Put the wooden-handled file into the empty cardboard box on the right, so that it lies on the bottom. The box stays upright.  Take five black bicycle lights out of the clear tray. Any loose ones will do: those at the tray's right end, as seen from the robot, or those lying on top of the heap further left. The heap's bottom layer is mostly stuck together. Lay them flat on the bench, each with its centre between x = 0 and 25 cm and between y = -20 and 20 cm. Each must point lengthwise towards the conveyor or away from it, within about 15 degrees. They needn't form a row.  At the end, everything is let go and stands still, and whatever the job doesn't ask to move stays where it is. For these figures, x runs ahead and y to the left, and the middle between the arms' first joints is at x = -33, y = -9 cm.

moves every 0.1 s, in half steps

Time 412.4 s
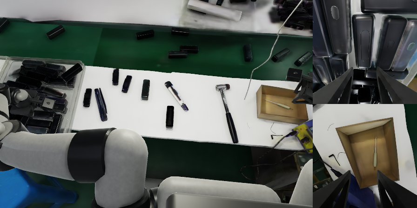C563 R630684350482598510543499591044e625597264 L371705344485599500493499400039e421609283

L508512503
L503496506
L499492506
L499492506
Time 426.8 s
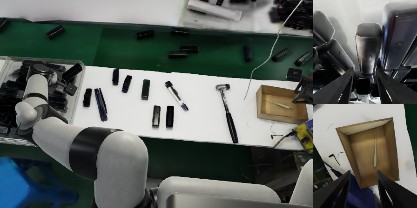C563 R630684350482598510542499591044e625597264 L380706373461591513473502404039e433618296

L499526494
L503530492
L507532491
L508530495
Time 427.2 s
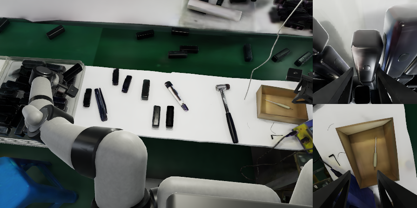C563 R630684350482598510542499591044e625597264 L380710373460591511474500404039e435621298

L502518498
L504512496
L504508496
L500502496
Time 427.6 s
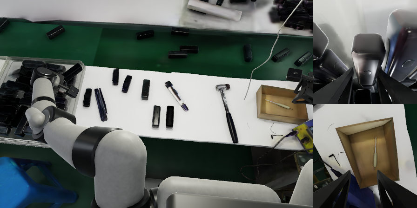C563 R630684350482598510542499591044e625597264 L380712373461591511473501404039e436624298

L498502496
L498500496
L496500496
L496500498
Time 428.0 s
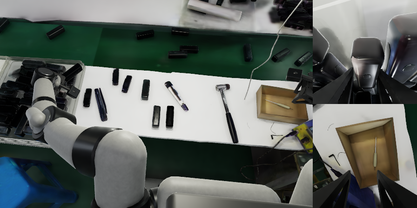C563 R630684350482598510542499591044e625597264 L381712373461591511473500404039e436624298

hold
hold
hold
hold
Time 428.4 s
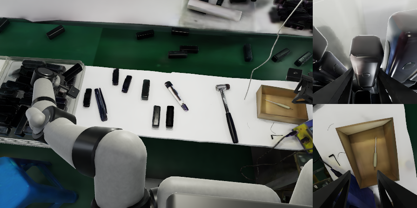C563 R630684350482598510542499591044e625597264 L380712373461591511473500404039e436624298

L500500498500500500479
L500500498500500500479
L500498502502500500487
L500498502500500500487
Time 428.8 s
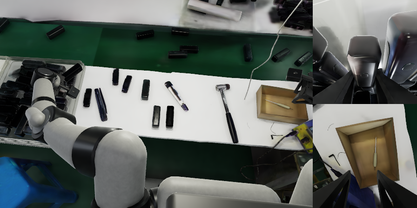C563 R630684350482598510542499591044e625597264 L380712373461591511473500404031e436623298

L500498502500500500487
L500488502
L498474504
L497448506
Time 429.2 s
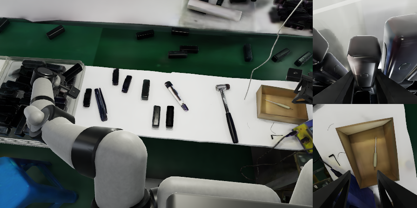C563 R630684350482598510542499591044e625597264 L381711372462592510473499404031e435621298

L491426507
L487422513
L485436509
L492468501
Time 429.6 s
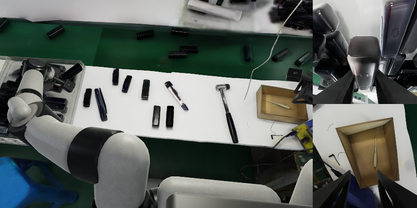C563 R630684350482598510542499591044e625597264 L380700373461592511473501404031e431612295

L498490500
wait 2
L504498502
L504498502
L502498502
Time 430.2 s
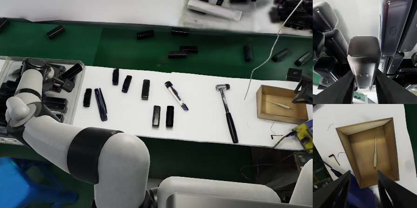C563 R630684350482598510542499591044e625597264 L380699373461591511473500404031e430612295

hold
hold
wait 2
L516500496500508500490
L535500493500514500490
